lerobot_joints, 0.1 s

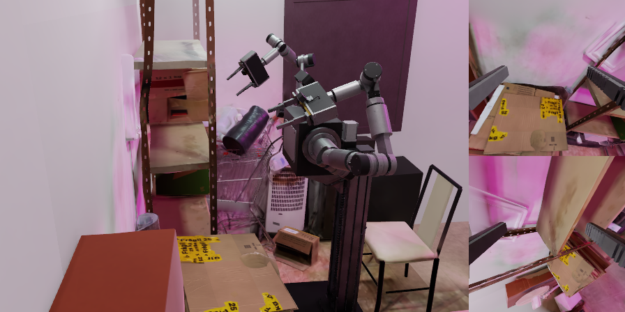R joints 102 52 -40 -101 135 68 116, 302 -291 634, 79 25 -56, -49 -28 -82, 92. L joints -119 18 26 -112 69 -104 123, 252 472 677, 94 -1 -34, 10 -95 29, 92. Camera 527 1773 1033, -10 -93 -34, -99 11 0
{"right_j1.pos": 102.3, "right_j2.pos": 52.4, "right_j3.pos": -40.0, "right_j4.pos": -100.7, "right_j5.pos": 135.3, "right_j6.pos": 68.3, "right_j7.pos": 116.5, "right_grip.pos": 100, "left_j1.pos": -118.9, "left_j2.pos": 17.6, "left_j3.pos": 26.3, "left_j4.pos": -111.8, "left_j5.pos": 69.2, "left_j6.pos": -103.9, "left_j7.pos": 123.3, "left_grip.pos": 100}

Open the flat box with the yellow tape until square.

{"right_j1.pos": 89.3, "right_j2.pos": 58.2, "right_j3.pos": -37.7, "right_j4.pos": -102.3, "right_j5.pos": 138.4, "right_j6.pos": 57.2, "right_j7.pos": 113.8, "right_grip.pos": 100, "left_j1.pos": -118.9, "left_j2.pos": 17.6, "left_j3.pos": 26.3, "left_j4.pos": -111.8, "left_j5.pos": 69.2, "left_j6.pos": -103.9, "left_j7.pos": 123.3, "left_grip.pos": 100}
